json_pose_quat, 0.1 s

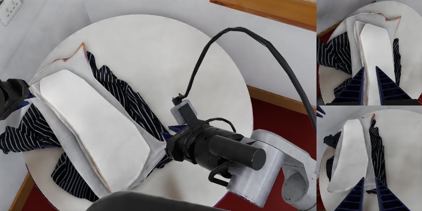R 328 4 214, 34 64 -69, 75 -63 -21, 25. L 353 394 197, 43 -2 -90, 72 -60 35, 26. Camera 143 -7 906, 34 6 -94, 18 -98 0
{"right": {"position": [0.328, 0.004, 0.214], "rotation": [0.252, -0.848, -0.352, -0.306], "gripper": 0.025}, "left": {"position": [0.353, 0.394, 0.197], "rotation": [0.106, 0.874, 0.433, 0.195], "gripper": 0.026}}

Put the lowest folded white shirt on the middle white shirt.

{"done": true}
